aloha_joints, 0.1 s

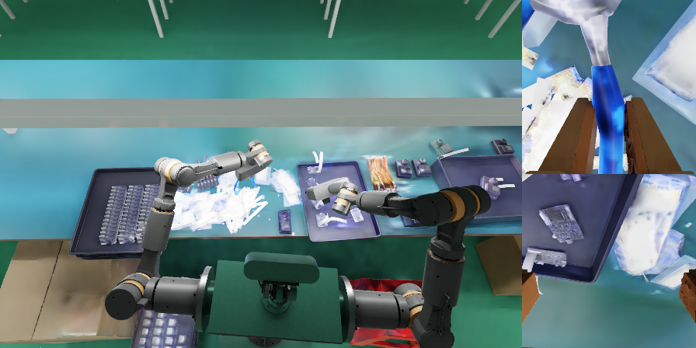R joints 49 96 111 107 128 -7 43, 454 -165 163, 43 21 -88, -43 90 1, 59. L joints -32 101 47 -66 -138 65 -89, 541 118 86, 11 8 -99, 58 -81 -1, 10. Camera -92 40 1170, 51 2 -86, 6 -100 1
[-0.557, 1.766, 0.819, -1.148, -2.404, 1.139, -1.545, 0.14, 0.848, 1.671, 1.939, 1.859, 2.228, -0.114, 0.744, 0.82]

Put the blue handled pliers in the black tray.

[-0.637, 1.834, 0.798, -1.166, -2.472, 1.176, -1.721, 0.00, 0.820, 1.772, 2.044, 1.758, 2.265, -0.178, 0.762, 0.80]
